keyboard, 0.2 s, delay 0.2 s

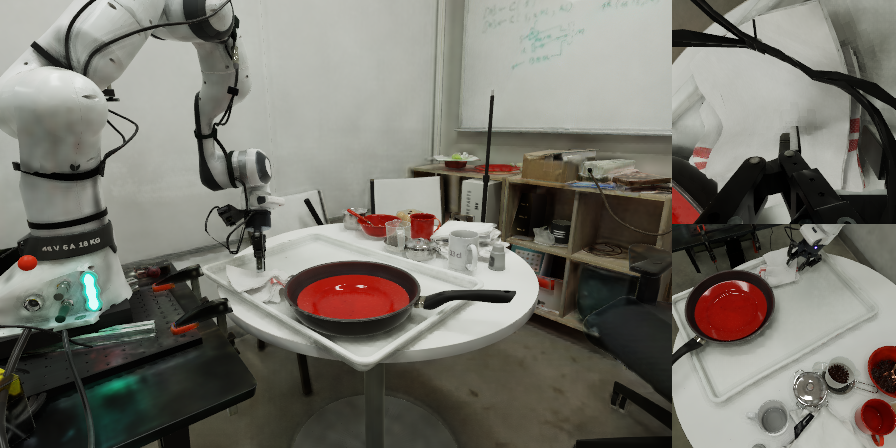R -222 416 1002, 7 88 -47, -13 48 87, 49. Camera 450, -1 28 96, 100 3 0

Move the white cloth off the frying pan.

> x49
